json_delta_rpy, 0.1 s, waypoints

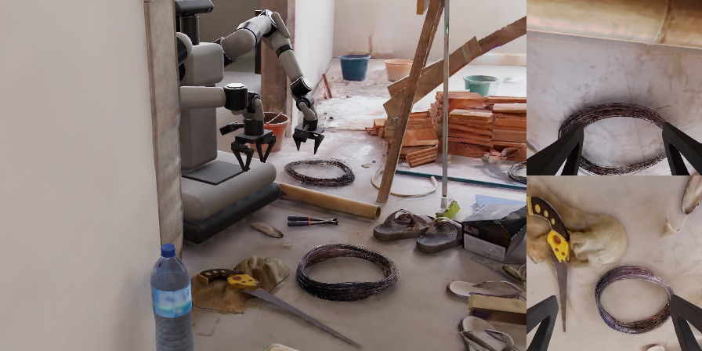R 356 -175 332, -1 1 -100, 0 100 1, 89. L 215 399 198, -13 6 -99, -98 -19 12, 65. Camera 1239 -1474 866, -52 79 -34, 84 55 0

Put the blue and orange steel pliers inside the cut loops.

{"right": {"position": {"x": 0.0, "y": 2.0, "z": 2.0}}, "left": {"position": {"x": 64.2, "y": -64.7, "z": -64.0}, "rotation": {"roll": -3.5, "pitch": -4.6, "yaw": -25.2}, "grip": 0.73}}
